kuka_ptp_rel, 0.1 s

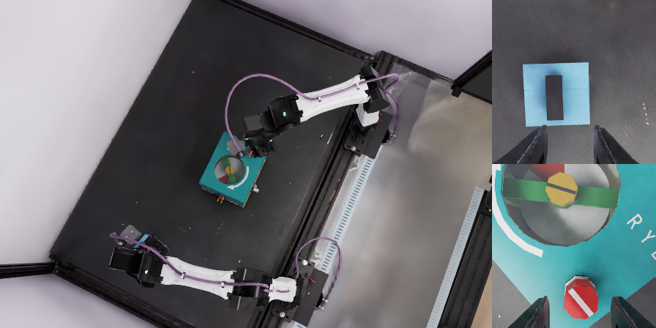R joints 42 104 97 -62 -4 -11, 307 -18 177, 21 28 -94, 80 -60 0, 35. L joints 14 117 105 -59 11 29, 462 385 136, 35 -12 -93, -29 -96 1, 27. Camera 192 275 1369, 9 -20 -98, -90 -43 0

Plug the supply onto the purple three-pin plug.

R: PTP_REL {A1 -0.03, A2 -0.06, A3 -0.01, A4 -0.07, A5 -0.01, A6 -0.02}
L: PTP_REL {A1 -0.12, A2 0.24, A3 -0.18, A4 0.47, A5 -0.08, A6 -0.01}
L: GRIP(26.3)
